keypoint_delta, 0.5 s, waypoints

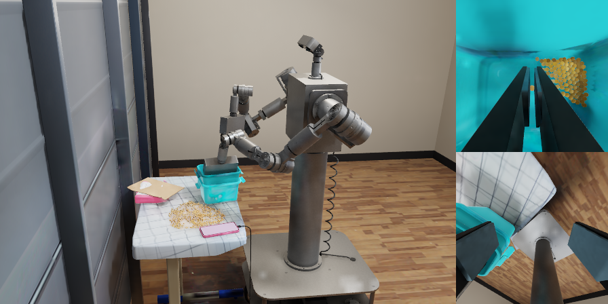R 15 681 1973, -8 99 -9, 61 12 78, 82. L -48 800 1790, -13 87 47, 97 0 26, 4. Camera 885, 0 34 94, 100 0 0

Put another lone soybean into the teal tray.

R500500498501498497500500498 L499499499512498507488498500
